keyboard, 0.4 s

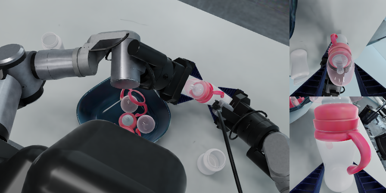R 223 954 311, -49 53 69, 52 -46 72, 60. L 144 857 306, 64 77 4, 41 -39 83, 59. Camera 1037, 0 95 31, 100 0 0

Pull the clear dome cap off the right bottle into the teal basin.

R> a1 x40 L> a56 r23 s4 q4 j7 x40
